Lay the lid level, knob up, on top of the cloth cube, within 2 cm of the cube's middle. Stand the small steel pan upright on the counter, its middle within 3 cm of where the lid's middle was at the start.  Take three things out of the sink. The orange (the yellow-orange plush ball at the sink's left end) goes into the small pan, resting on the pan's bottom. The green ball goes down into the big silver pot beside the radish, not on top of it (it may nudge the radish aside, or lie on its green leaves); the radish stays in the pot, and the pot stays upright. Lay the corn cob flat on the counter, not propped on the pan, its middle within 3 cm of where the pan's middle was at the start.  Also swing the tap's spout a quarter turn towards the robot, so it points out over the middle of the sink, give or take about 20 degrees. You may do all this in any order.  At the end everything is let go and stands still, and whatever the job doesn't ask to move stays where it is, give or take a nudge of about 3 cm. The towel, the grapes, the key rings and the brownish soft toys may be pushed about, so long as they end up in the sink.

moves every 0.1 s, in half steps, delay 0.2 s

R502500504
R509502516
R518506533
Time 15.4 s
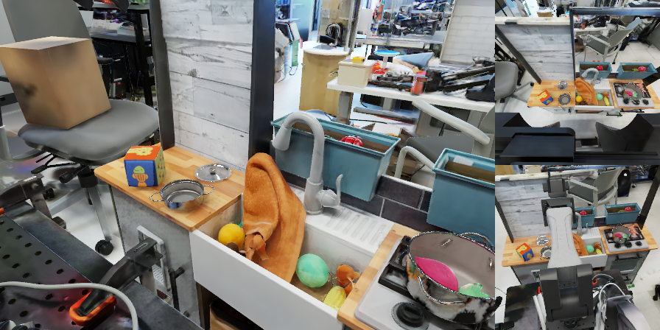C528 R458507359548563561579499439073

R532514553498498501500
R538532573496498505500
R542546589494496506500
R545556603494496506500
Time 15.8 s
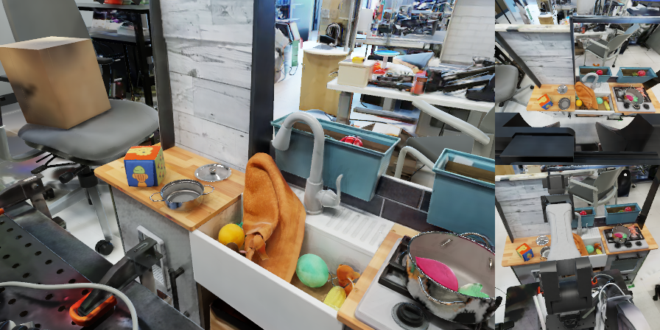C528 R462506365549561562579499439073

R548568613494498506500
R548582622494498506500
R545602628494498506500
R542620630494498506500
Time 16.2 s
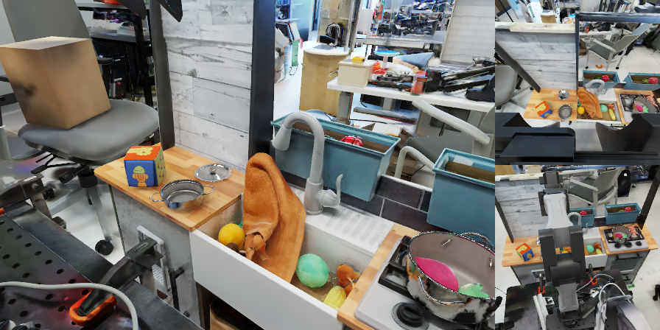C528 R469511380547562563581499441073

R534638629492498507500
R526652627493498508500
R518666620492498507500
R509676609492498507500
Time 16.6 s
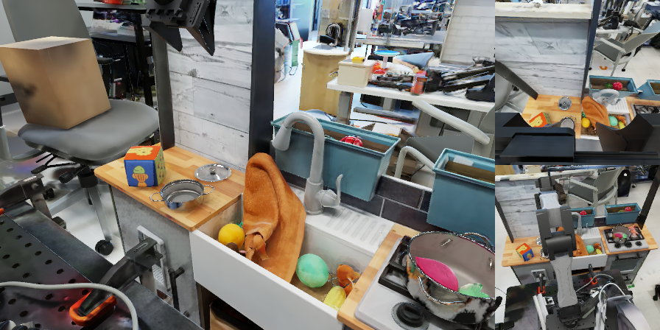C528 R478529405545562564583499444073

R501684598492498507500
R493688583492498507500
R486686569492498507500
R480680554492498507500
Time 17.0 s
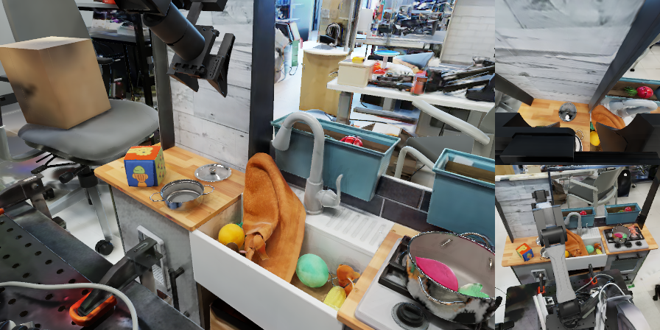C528 R481551423542563565584499446073

R476668540492500507500
R474652528494500506500
R476632518493500504500
R478610510493500504500
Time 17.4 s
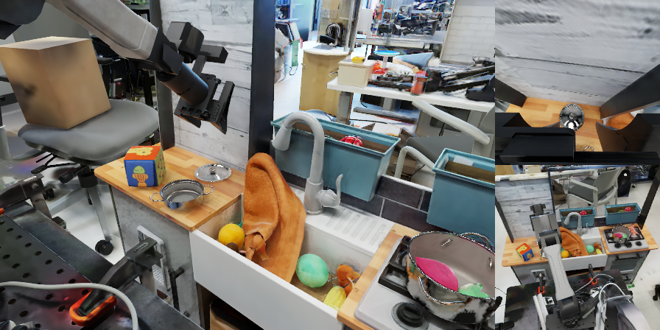C528 R480576434540564565586499448073

R483584502495502503500
R487558498496502505500
R490544494496502505500
R492538493495502503500
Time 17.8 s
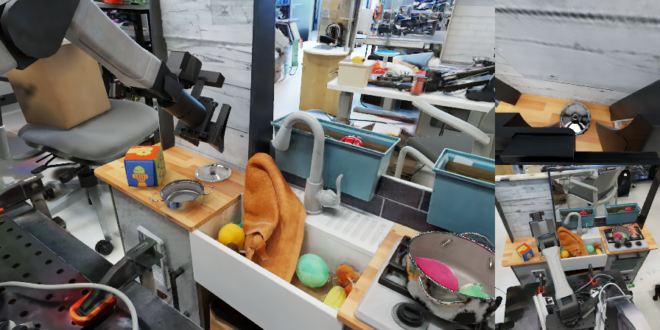C528 R477591437539565565586499449073

R490542490493502504500
R490544490493502504500
R490544490493502504500
R489542488493500504500
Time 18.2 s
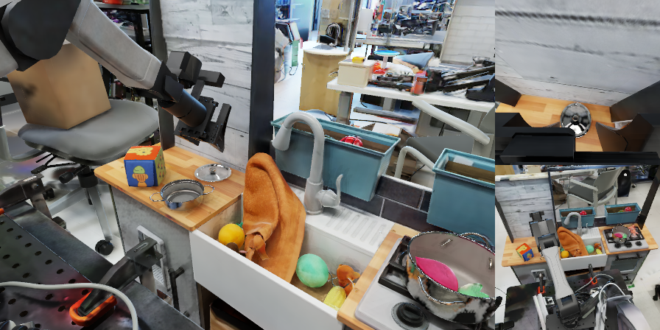C528 R477590438539564566586499449073

R490532490495500503500
R494516494
R498504496
hold
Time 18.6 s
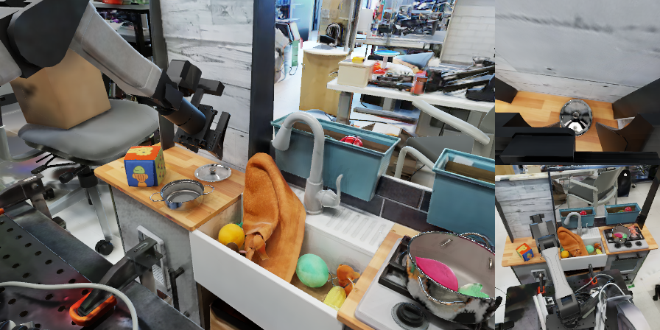C528 R476595437539566564586499449073

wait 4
R498502496
R498502496
hold
hold
R501496502
R501496502
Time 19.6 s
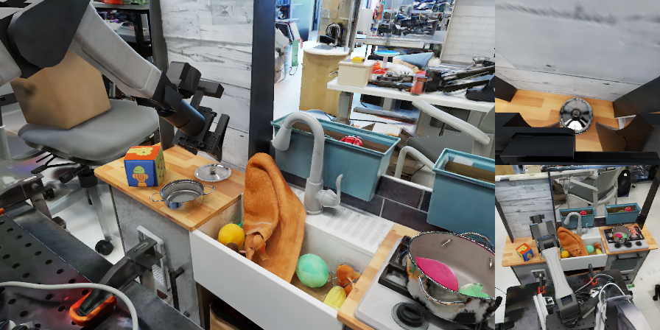C528 R476596436539567563586499448073

R501496502
R501496502
R501496502
R501496502
R501496502
R502502504498500501481
R501506506495500503481
R506520519496500502474
R513532536500500500489
R510538526498500501489
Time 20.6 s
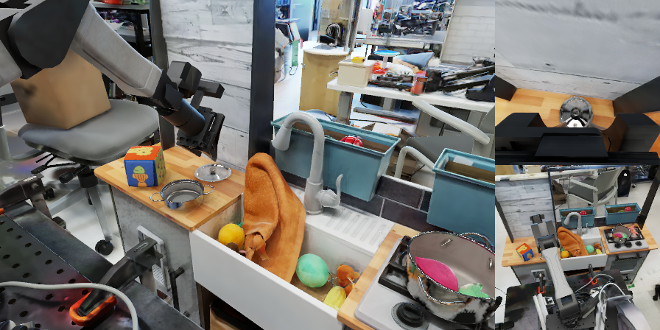C528 R476596437538568562586499448046

R502546512498500501509
R500544509
R502538512
R503530514504500500500
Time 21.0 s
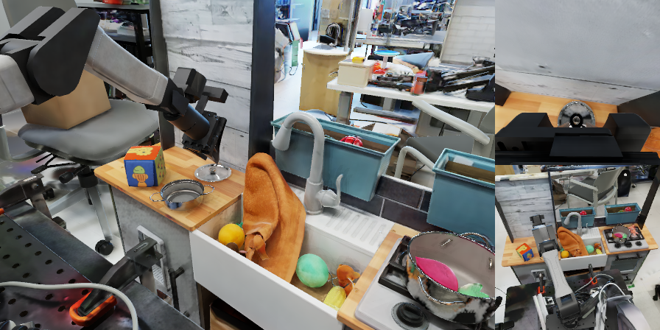C528 R478601440538569562586499448034

R500520509
R499518507
R501516511
R501522511
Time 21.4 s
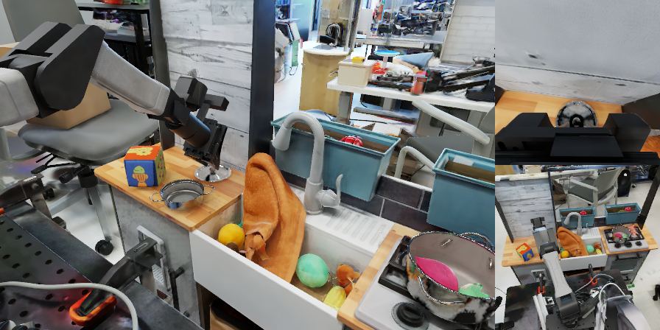C528 R478606441538568562586499448034

R500526509
R498524505502500499500
R497518504
R497512504
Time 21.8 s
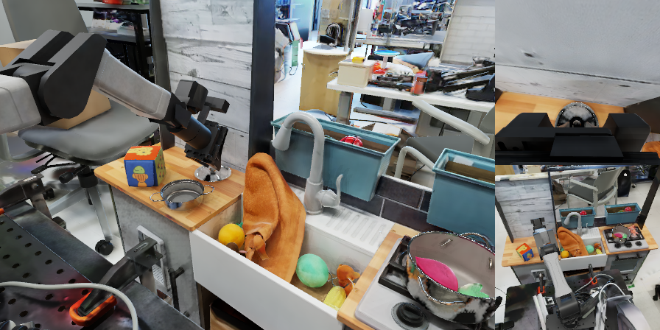C528 R478608442539567563585499448034

R498512501
R498512501
R498512501
R499510503
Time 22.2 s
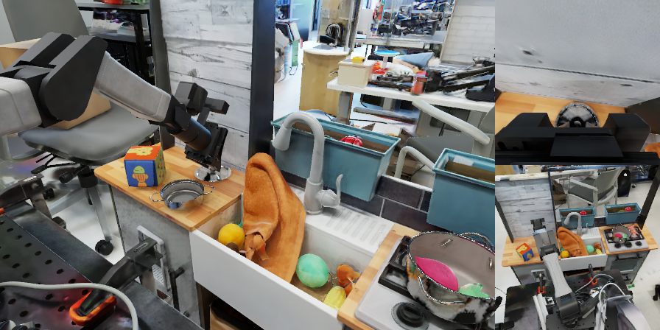C528 R478608442539567563585499448034

R499506503
hold
hold
hold
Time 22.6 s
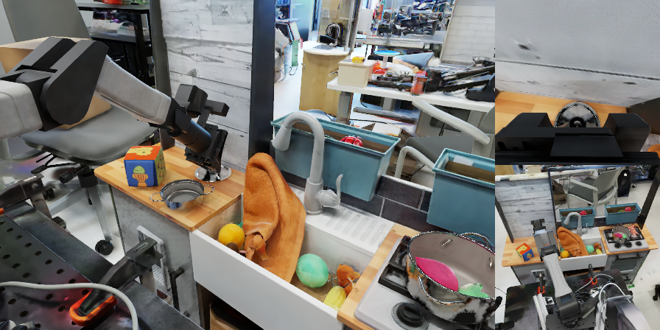C528 R478609442539567563585499448034

R500500500500500500466
R500500500500500500466
R500500500500500500480
R500500500500500500485
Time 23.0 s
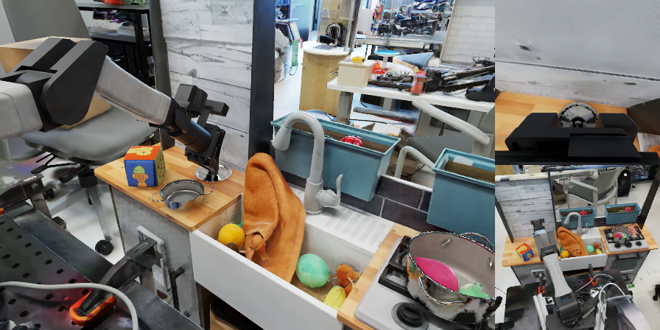C528 R478609442539567564586499448018

R502500499500500500485
R502500499500500500485
R507458512506500499490
R513414525511500496490
R508406514508500498490
R505398504504500498490
R501370502
R503346505508500498490
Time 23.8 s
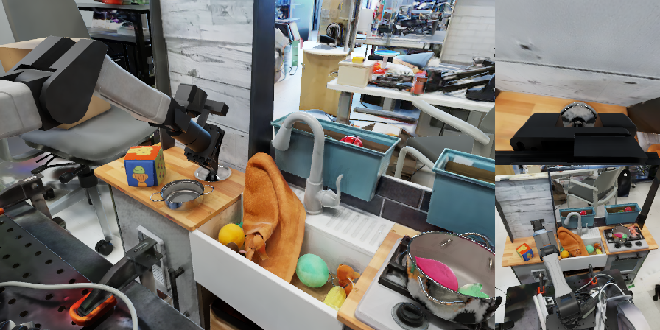C528 R478609442539568563585499448015

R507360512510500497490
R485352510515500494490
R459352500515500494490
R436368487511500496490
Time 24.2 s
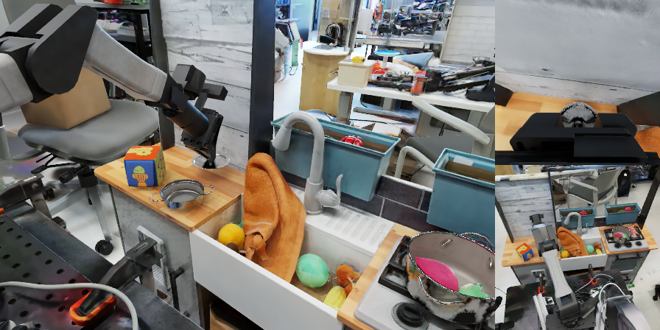C528 R477597440538569562585499448015

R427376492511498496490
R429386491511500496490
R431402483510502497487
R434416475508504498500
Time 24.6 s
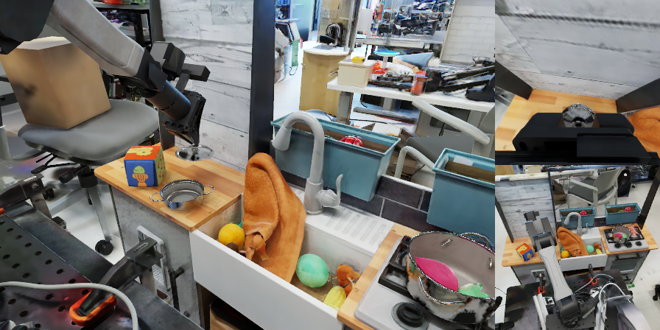C528 R468587437538568563586499449013

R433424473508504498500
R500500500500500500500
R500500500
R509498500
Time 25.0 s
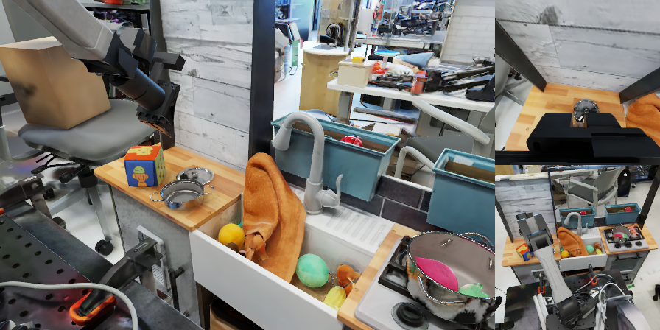C528 R454580434537568563587499450000

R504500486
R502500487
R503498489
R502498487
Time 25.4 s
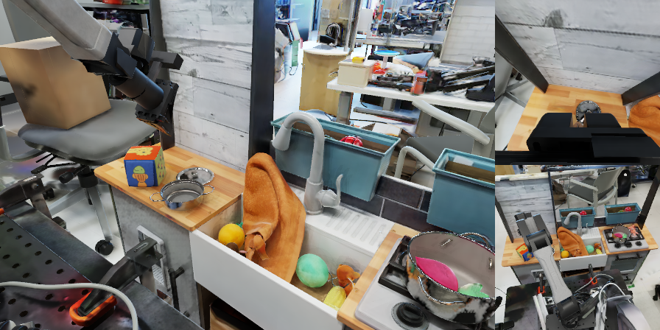C528 R454580436537567564587500450000

R510458492504500498500
R515416499508500498500
R529426498508496498514
R538444495505492497509
R543486490502486499519
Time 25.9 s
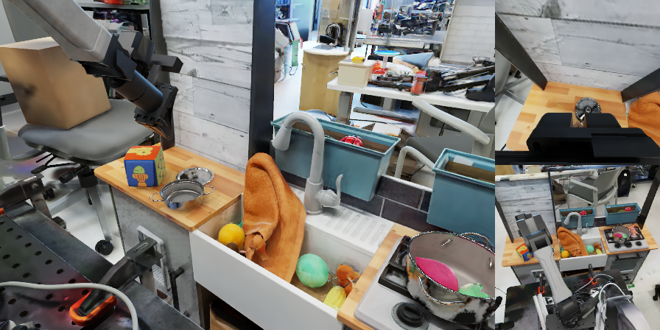C528 R454581434537569562587499450000

R539522488496480500506
R523528492496480502508
R519544494496474500513
R517550498496470502517
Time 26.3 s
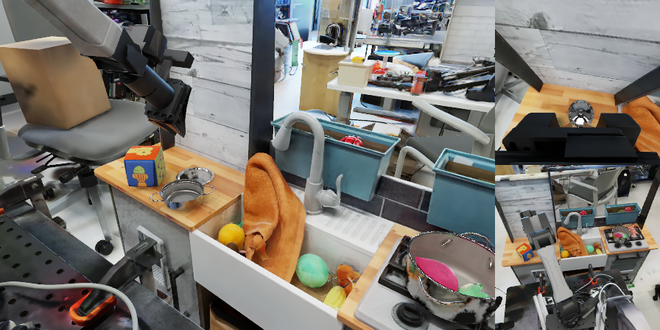C528 R460579432536569563588499452023

R520548498496470502506
R522536502498472501500
R516522509502476499500
R509512516504478498500
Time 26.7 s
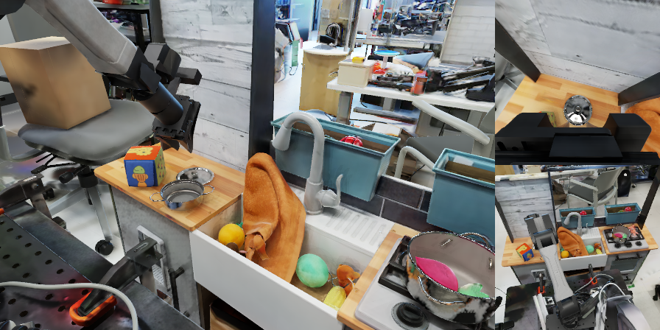C528 R463589429527572564593499462035

R505508518504482498500
R505508518504484498500
R508510514504486498500
R510510510504488498500
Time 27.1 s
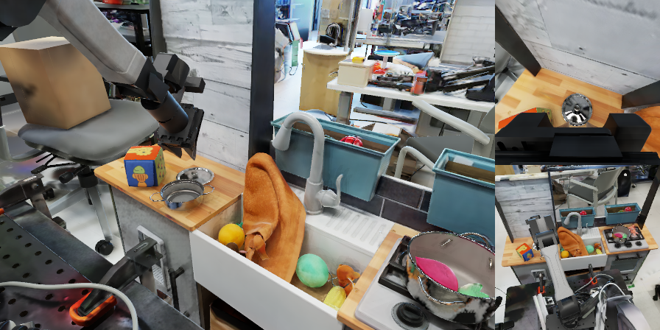C528 R464593428522573565595499469035

R512512509504488498500
R512506509504490500500
R510498510504492500500
R509492513504494500500
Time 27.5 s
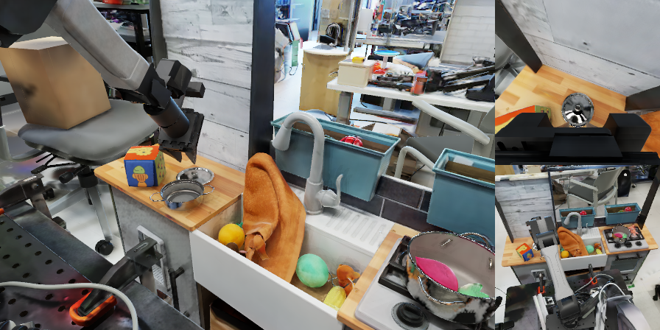C528 R464596428518574565596499474035

R509490513504496498500
R509492513504496498500
R508496510
R505498504
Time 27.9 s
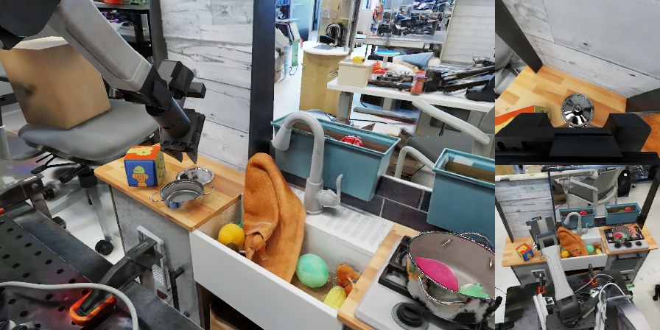C528 R465596429518573566597499475035

hold
hold
hold
hold
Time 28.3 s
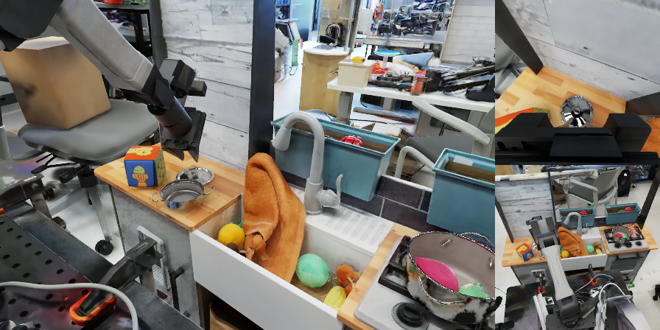C528 R465595430517572567597499476035

hold
R496506505498500501500
R494510510495500503500
R496526525
R498534538501498502500
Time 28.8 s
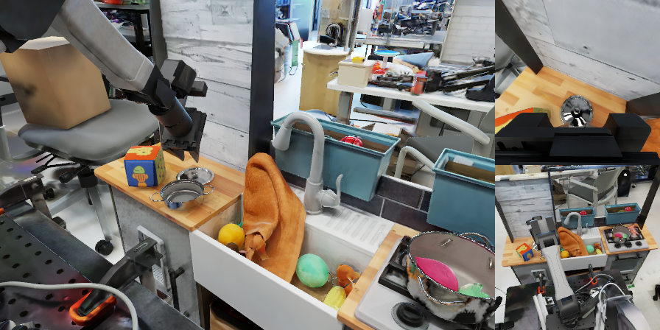C528 R465596430516573566597499477035

R498534533
R494536522503500501500
R492530518
R492524518504500500500
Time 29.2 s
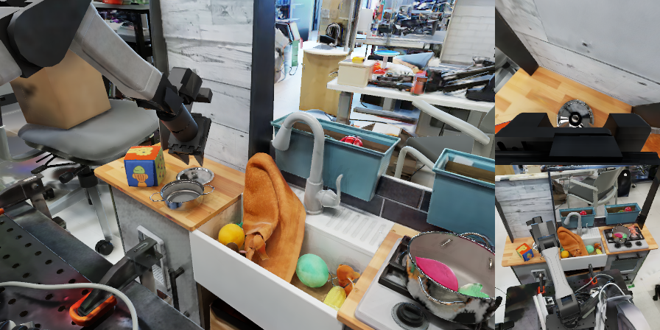C528 R467601434516573566597500477035

R493516520506500499500
R493512517506500499500
R493510515
R490510515
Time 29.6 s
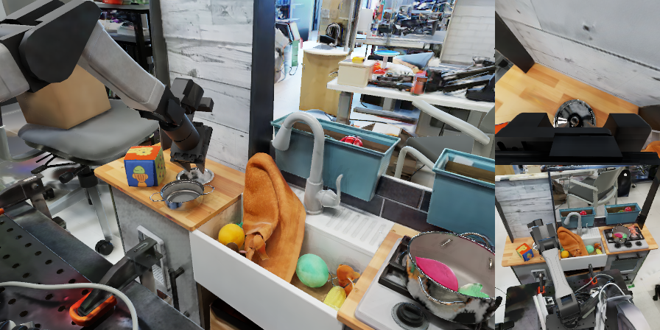C528 R468606435516573566597500477035

R489512513
R491512512
R490506510
R490500510
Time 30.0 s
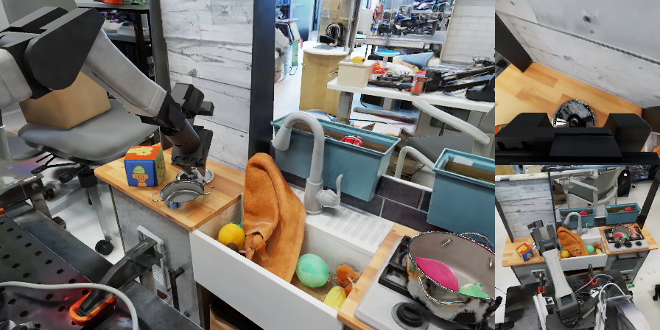C528 R468609436516573567597499477035

R490498510
R487500509
R489500508
R489500508
R488500507
